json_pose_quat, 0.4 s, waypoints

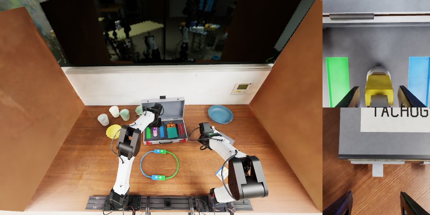R 332 -280 80, 38 -34 -86, -66 -75 0, 44. L 475 93 65, 28 2 -96, 8 -100 0, 37. Camera -75 20 878, 68 2 -74, 1 -100 -2
{"right": {"position": [0.332, -0.280, 0.080], "rotation": [0.093, 0.903, -0.342, 0.244], "gripper": 0.044}, "left": {"position": [0.475, 0.093, 0.065], "rotation": [0.007, -0.989, -0.041, -0.141], "gripper": 0.037}}

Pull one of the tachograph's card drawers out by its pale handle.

{"right": {"position": [0.342, -0.290, 0.055], "rotation": [0.096, 0.903, -0.342, 0.241], "gripper": 0.040}, "left": {"rotation": [0.006, -0.989, -0.041, -0.141]}}
